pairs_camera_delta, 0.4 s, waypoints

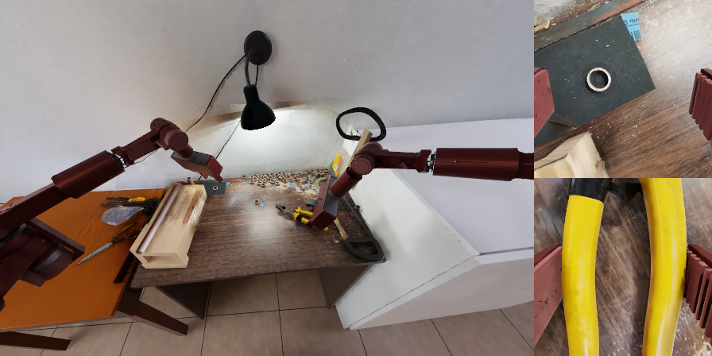R 166 149 679, -25 62 75, 39 -64 66, 53. L -225 -2 753, 22 46 86, 91 23 -35, 64. Base. Camera 605, -2 -72 -69

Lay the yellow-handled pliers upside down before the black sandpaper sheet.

R: position x=-2 y=-20 z=-19 rotation rx=+0.0 ry=+0.0 rz=+0.5 grip=-41 | L: position x=+2 y=-18 z=-30 rotation rx=+0.2 ry=+5.7 rz=-6.2 grip=+1 | base forward=+0 left=+0 turn_left=+0.0
